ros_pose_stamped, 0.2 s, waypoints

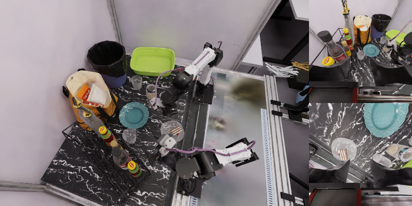R 202 14 161, 36 28 -89, 67 -74 4, 69. L 213 281 344, 91 -41 -9, -41 -91 1, 69. Camera 142 451 972, 15 -49 -86, -96 -28 0
right_pose: {position: {x: 0.2016, y: 0.0145, z: 0.1612}, orientation: {x: -0.906, y: -0.353, z: -0.225, w: 0.066}}
right_gripper: {position: 0.0691}
left_pose: {position: {x: 0.2133, y: 0.2809, z: 0.3435}, orientation: {x: 0.724, y: -0.153, z: 0.657, w: 0.146}}
left_gripper: {position: 0.0689}

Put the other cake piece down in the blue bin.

right_pose: {position: {x: 0.1477, y: 0.0331, z: 0.1194}, orientation: {x: -0.914, y: -0.380, z: -0.136, w: 0.039}}
right_gripper: {position: 0.0701}
left_pose: {position: {x: 0.2134, y: 0.2809, z: 0.3436}, orientation: {x: 0.726, y: -0.152, z: 0.655, w: 0.147}}
left_gripper: {position: 0.0698}
